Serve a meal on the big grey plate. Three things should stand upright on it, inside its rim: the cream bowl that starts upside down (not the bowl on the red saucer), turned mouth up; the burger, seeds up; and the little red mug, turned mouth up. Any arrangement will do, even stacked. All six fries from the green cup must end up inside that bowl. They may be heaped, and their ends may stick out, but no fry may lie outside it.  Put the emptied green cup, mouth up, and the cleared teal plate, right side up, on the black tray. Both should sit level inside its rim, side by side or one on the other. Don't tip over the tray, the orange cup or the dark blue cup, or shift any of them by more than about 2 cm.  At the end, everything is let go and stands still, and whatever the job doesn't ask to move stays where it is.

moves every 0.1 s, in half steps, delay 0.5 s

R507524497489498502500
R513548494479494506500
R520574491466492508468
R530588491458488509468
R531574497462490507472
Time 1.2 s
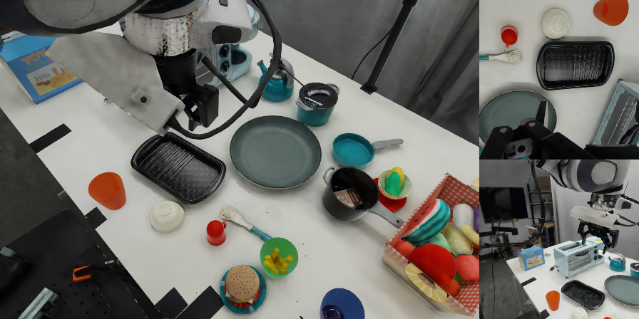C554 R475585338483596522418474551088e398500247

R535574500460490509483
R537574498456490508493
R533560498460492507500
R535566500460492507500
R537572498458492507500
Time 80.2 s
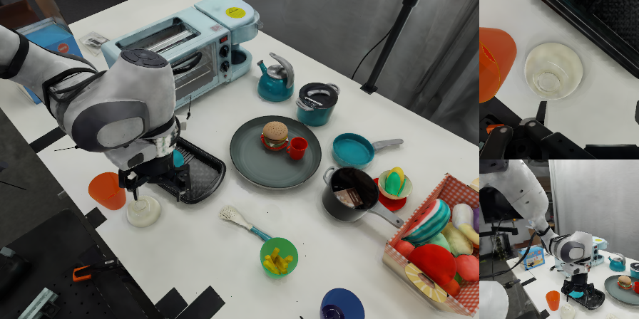C554 R454655337486598486599515505088e403507286

R499494492554480504500
R502494490554480504500
R506494491554478504500
R503494492554478506500
R507494495554478504500
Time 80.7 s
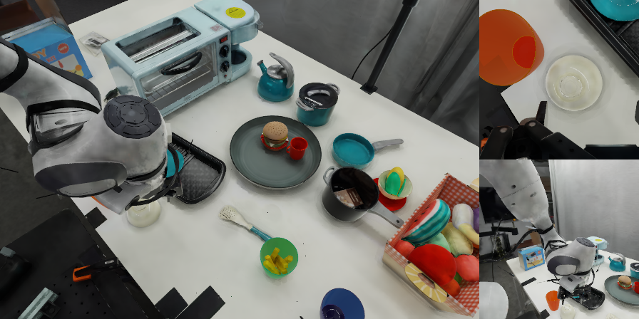C554 R448654336476595522595518526088e410503271

R513496494555480502500
R516502491553480501500
R524508488533486496500
R533516488516492493500
R534516494503496492500
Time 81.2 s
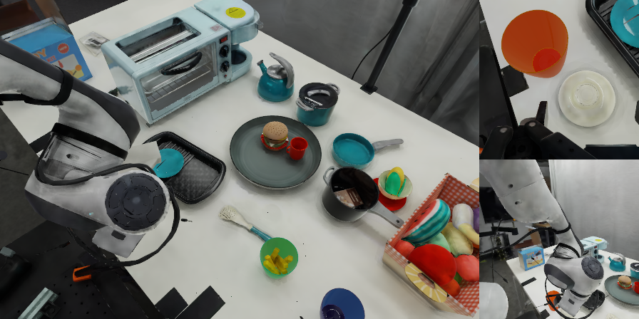C554 R444654335467583546590512542088e413503268

R533512500501498494500
R536508502499500494500
R536508500499502494500e499510530
R531508497499502494500
R521508494
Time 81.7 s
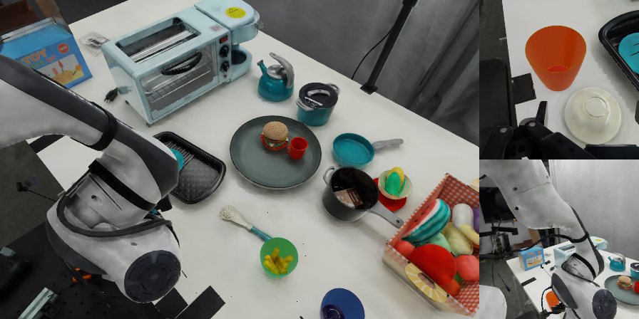C554 R441652334459567562585503552088e413504274

R509508496
R500506498
R496504501
R496500501
hold
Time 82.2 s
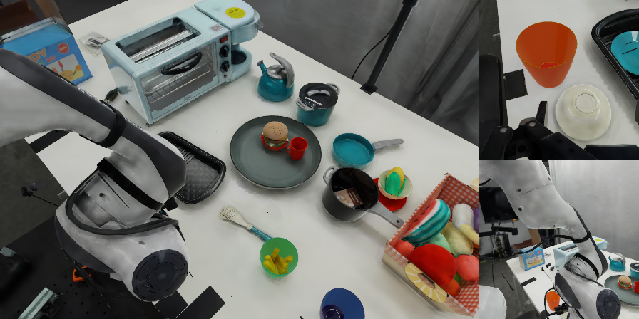C554 R445653334461567563585500552088e412505278

hold
hold
hold
hold
hold
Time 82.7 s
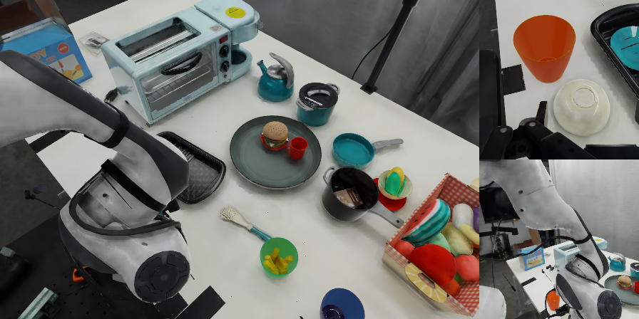C554 R445654334461568562585500553088e412506280

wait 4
R494514509
R489530514
R484552522
R482570521
R490570512496496499500
R494572511494496499500
R498568510494496499500
R498560510
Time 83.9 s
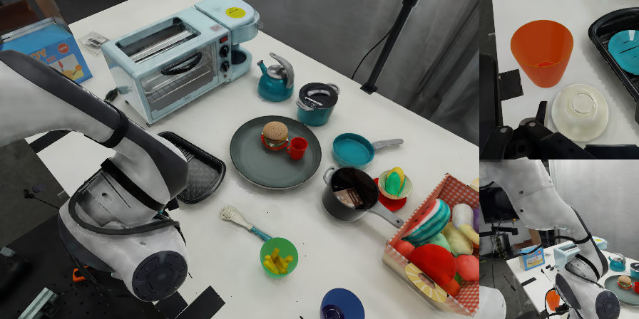C554 R444654336462567564586500552088e412507281

R501552508
R501544506
R501540504
R501536504
R502532502
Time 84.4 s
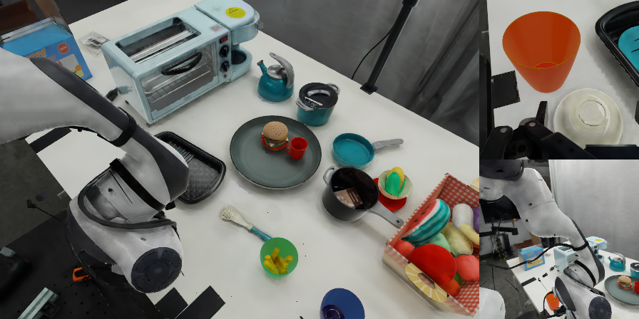C554 R441662340461567564586500552088e410513294

R502532502
R502532502
R502528500
R502524498
R503520496
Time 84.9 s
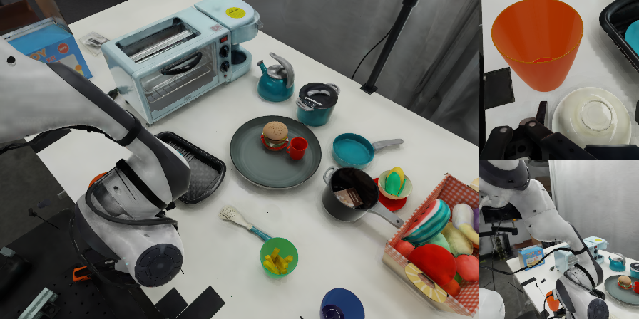C554 R440667342461567563585501552088e410517301

R503518496
R503516496
R503512496
R502506498
R500502500500500500493
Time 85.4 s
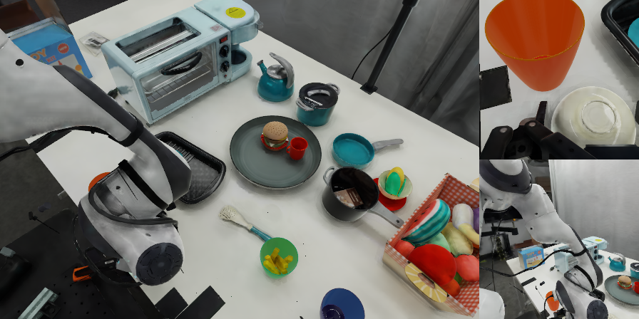C554 R440669343461568563585501552088e409519304

R500502498498500500493
R498502498498500500491
R499504496
R499504496496500497460
R499506494496500497460
